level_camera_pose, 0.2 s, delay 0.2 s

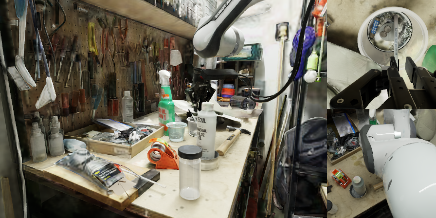R 140 155 823, -8 98 18, -91 0 -42, 20. Camera 264, 0 18 98, 100 2 0
R535539456492598518409500458020

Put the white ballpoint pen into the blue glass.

R535544456490597522409500459020
